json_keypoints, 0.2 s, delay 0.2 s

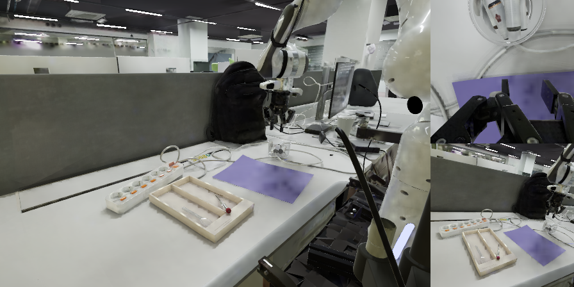R 526 -348 160, 3 0 -100, -99 -11 -3, 44. Camera -6 516 407, 70 -65 -31, -68 -73 0
{"arm": {"points": [522.8, -348.3, 279.7, 558.0, -344.7, 160.7, 494.9, -352.0, 158.8]}}

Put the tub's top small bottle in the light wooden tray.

{"arm": {"points": [544.6, -420.7, 267.6, 575.9, -410.4, 147.8, 514.5, -429.0, 147.4]}}
